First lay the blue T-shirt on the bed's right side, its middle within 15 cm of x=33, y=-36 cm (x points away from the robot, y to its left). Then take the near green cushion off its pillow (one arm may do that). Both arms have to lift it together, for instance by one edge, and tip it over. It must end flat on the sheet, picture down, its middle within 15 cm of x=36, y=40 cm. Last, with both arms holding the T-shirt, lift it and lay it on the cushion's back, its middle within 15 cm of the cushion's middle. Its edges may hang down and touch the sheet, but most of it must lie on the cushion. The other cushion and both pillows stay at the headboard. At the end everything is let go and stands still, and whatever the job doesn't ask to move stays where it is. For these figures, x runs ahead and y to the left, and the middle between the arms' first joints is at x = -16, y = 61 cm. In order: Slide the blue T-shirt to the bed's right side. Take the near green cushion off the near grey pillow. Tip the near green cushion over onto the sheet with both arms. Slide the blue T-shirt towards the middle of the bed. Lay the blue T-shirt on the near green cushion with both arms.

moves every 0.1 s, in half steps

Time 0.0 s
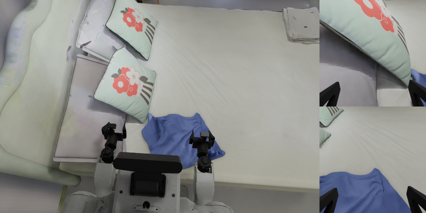C566 R562804343506537593600499494089e545791185 L440801353507537593600502491089e433792194

R506504492496492492461
R511504485493482482461 L502506498
R519508479488474473474 L502506498
R521508481488478475495 L502506498
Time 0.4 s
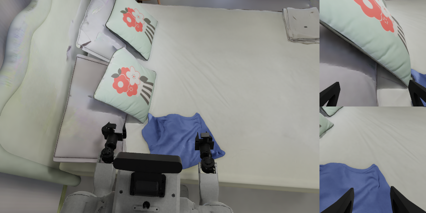C566 R565805341500542591599488505048e556789183 L440801353507537593600502491089e433792194

R517510479488476475500 L502506500
R513506483491478479500 L502504500
R515510479488476475500
R517510481488476475500
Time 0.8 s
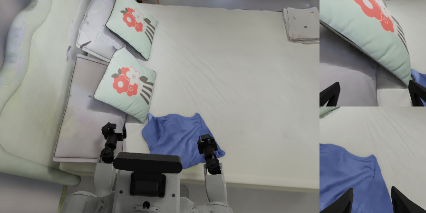C566 R567808337495549587595476519049e571785182 L440801353507537593600502491089e433792194

R515512481488472473500
R515512483489476477500
R520522473484466467500
R524532467477456457500
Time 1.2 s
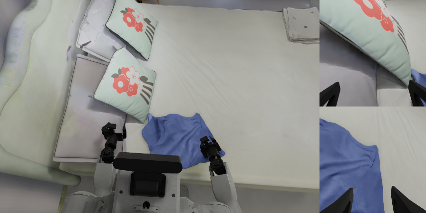C566 R571811333489559580584462539049e591778182 L440801353507537593600502491089e433792194

R528544458473446445500e670406536
R531552454468438438500e686390557
R535562450464432430500e693376579
R541572446460426424500e696364601
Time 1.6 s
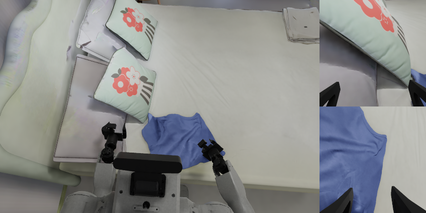C566 R573816329487570570564452560049e609768186 L440801353507537593600502491089e433792194

R545580441455418416500e696356625
R551586439453412411500e687354647
R556596437450406403500e670360662
R567596440450402397500e648376672
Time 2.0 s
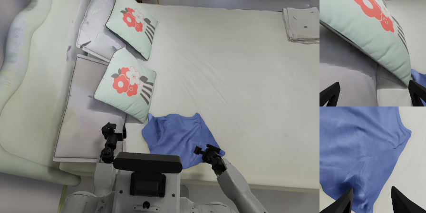C566 R572826322488582555533451581049e624758196 L440801353507537593600502491089e433792194

R577600439448398391500e620400669
R585596443450402393500e591426653
R588576459458418406500e565444624
R586578463469436424500e541466592
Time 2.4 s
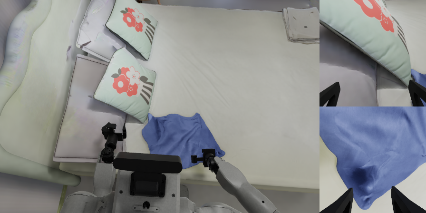C566 R574837315500592538489462592049e634752210 L440801353507537593600502491089e433792194

R580582467476452439500e524484561
R563572476486470459500e508496536
R534546494495488482500
R508514508
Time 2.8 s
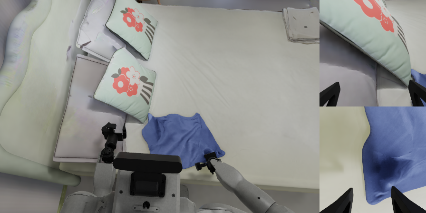C566 R585849311516594531467475591049e636751217 L440801353507537593600502491089e433792194

R496502504
R494500500
R494500500
R494500500
R494500500
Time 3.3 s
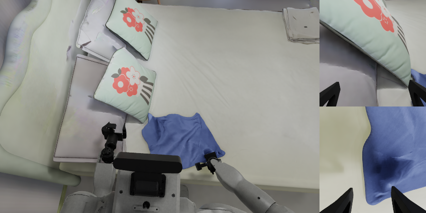C566 R585849311516594531467475591049e636751217 L440801353507537593600502491089e433792194

R496500500
hold
hold
hold
R498506500
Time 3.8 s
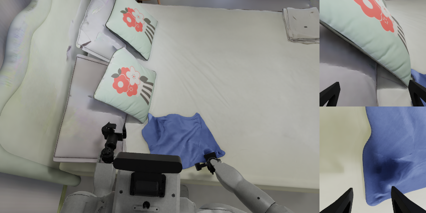C566 R585849311516594531466475591049e636751217 L440801353507537593600502491089e433792194

R496512500
R496512498
R498512500
R500512502
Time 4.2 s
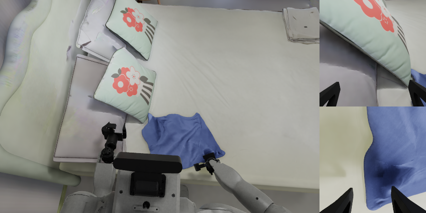C566 R583851311515594531466475591049e635752216 L440801353507537593600502491089e433792194

R498512502
R498512500
R500510502
R502510502
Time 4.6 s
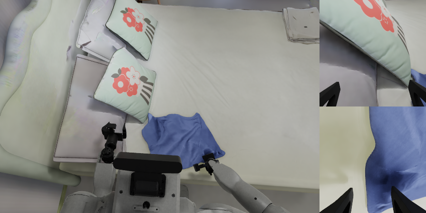C566 R583854310515594531466475591049e633754216 L440801353507537593600502491089e433792194

R502512502
R502512502
R502512502
R502510502
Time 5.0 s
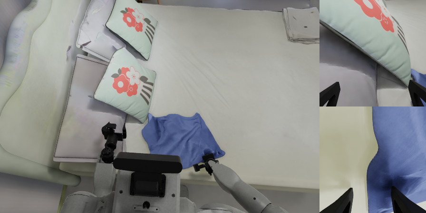C566 R583856310515594531466475591049e633755216 L440801353507537593600502491089e433792194

R502510502
R502510502
R502512502
R500512502
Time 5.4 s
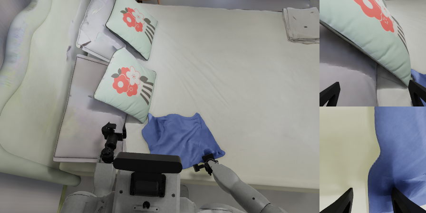C566 R583857310515594531466476591049e632756216 L440801353507537593600502491089e433792194

R500514502
R500500500
hold
hold
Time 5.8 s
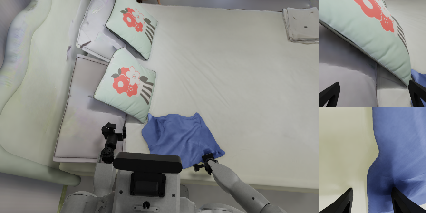C566 R583857311515594532466475591050e632756216 L440801353507537593600502491089e433792194

hold
R504502498498500498485
R502502500498500498485
R502506496498500500475
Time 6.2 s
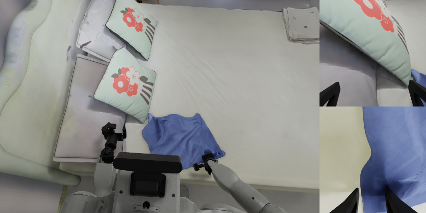C566 R583857312516593533465474590031e632757216 L440801353507537593600502491089e433792194

R504508496498502500484
R504506498500500500473
R500506500500500500482
R500506500500500500491
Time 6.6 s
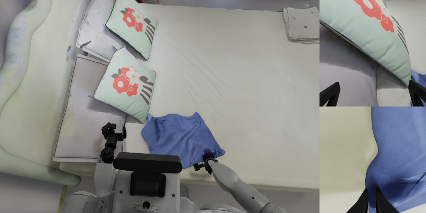C566 R583857312516593532466475590010e632756216 L440801353507537593600502491089e433792194

R500504500500500500491
R500480500500500500491
R500458500
R498444500
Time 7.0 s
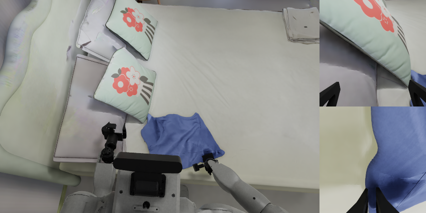C566 R582854311515594531466475591010e633755216 L440801353507537593600502491089e433792194

R504436506
R504460504
R504484502
R504498502
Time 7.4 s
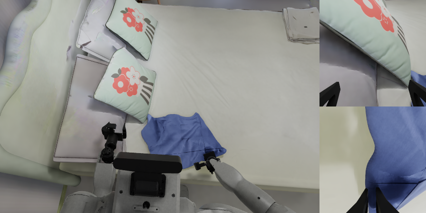C566 R583847312515593532465474590010e636750217 L440801353507537593600502491089e433792194

hold
hold
hold
R524498497500504500492
R550498491500508500492
